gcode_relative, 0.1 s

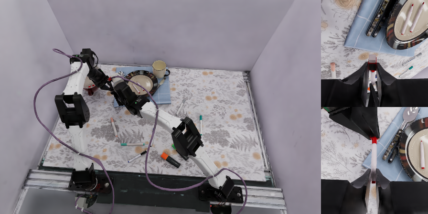R 424 229 127, 67 59 -46, 67 -75 1, 7. L 482 286 116, 24 -31 -92, 63 -67 39, 12. Camera -132 -20 943, 53 2 -85, 7 -100 1

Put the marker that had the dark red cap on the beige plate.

T1 G91 G1 X1.1 Y-5.0 Z2.1 A-0.5 B0.3 C0.1 S0.0
T2 G91 G1 X-1.5 Y2.2 Z3.5 A0.5 B0.0 C-0.9 S0.0
